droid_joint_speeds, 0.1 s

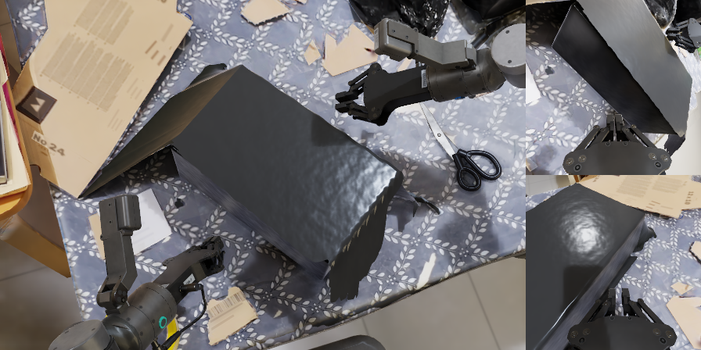R joints 41 46 -40 -71 26 16 63, 517 -193 103, 28 77 -57, 93 -36 -1, 9. L joints 4 33 19 -127 -92 47 38, 369 46 102, 49 -61 -63, -25 -78 57, 3. Camera 165 40 959, 31 -10 -95, -30 -95 0

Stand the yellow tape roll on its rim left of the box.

[0.17, 0.03, 0.01, 0.09, -0.01, -0.01, 0.15, 0.44, -0.02, 0.23, -0.07, 0.03, 0.12, 0.09, -0.30, 0.90]
